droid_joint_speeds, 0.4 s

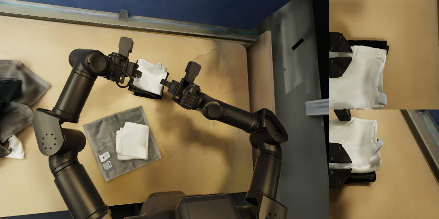R joints -74 -35 85 -104 -142 -5 -68, 524 -20 123, 41 19 -89, -27 -91 -32, 10. L joints -77 32 -64 -58 119 77 34, 561 115 109, 12 -35 -93, -28 -91 31, 9. Camera 306 215 1018, 9 -25 -96, -2 -97 25

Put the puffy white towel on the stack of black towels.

[0.00, 0.00, 0.00, 0.00, 0.00, 0.00, 0.00, 1.00, 0.00, -0.01, 0.00, 0.01, -0.01, 0.00, -0.01, 1.00]
